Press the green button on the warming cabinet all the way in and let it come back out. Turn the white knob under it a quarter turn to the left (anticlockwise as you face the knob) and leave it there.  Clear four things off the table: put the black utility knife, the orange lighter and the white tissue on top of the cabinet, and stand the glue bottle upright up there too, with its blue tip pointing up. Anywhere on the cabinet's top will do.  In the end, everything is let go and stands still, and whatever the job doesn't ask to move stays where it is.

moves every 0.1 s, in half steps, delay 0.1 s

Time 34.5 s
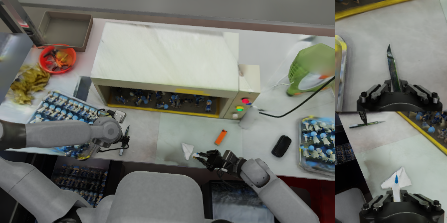C567 R533775309439571535550500587013e622688209 L453780327507599515592500462017e374657293

R500476504 L500480502
R501468508 L501472508502504500490
R501468510 L503470512502508500490
R501468512 L505472511502508500490e507470487
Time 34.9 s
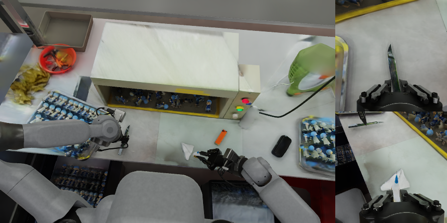C567 R534771309439571535550500587013e622689208 L453777327507599515592500460016e374656292

R501468512 L507472511502508498490e511466489
R502470514 L503474512502516500490
R504470514 L504474514502522500490
R504470516 L506474513500524500490
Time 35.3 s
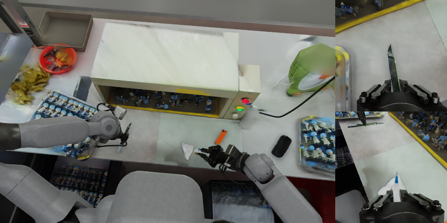C567 R534766312439571535550500587013e622689208 L454771329508599515587500451016e375650289

R504470518502498500500 L508472515502524498490e526444485
R504470518 L508470517502526498490e558402479
R506472517 L494472517502524504490
R506472517 L494474517502524504490
